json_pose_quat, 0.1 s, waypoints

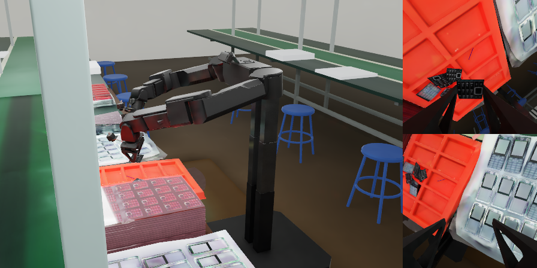R 606 -183 162, 32 30 -90, 40 -90 -16, 92. L 661 85 135, -14 -27 -95, -56 -77 31, 47. Base. Camera 1006 1656 812, -36 -87 -34, -93 38 0
{"right": {"position": [0.606, -0.183, 0.162], "rotation": [0.119, -0.957, -0.184, -0.191], "gripper": 0.092}, "left": {"position": [0.661, 0.085, 0.135], "rotation": [0.153, 0.941, -0.300, -0.028], "gripper": 0.047}, "base": [0.000, 0.000, 0.000]}

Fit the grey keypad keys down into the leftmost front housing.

{"right": {"position": [0.601, -0.177, 0.170], "rotation": [0.148, -0.935, -0.224, -0.233], "gripper": 0.091}, "left": {"position": [0.656, 0.081, 0.149], "rotation": [0.198, 0.936, -0.291, -0.007], "gripper": 0.042}, "base": [0.000, 0.000, 0.001]}
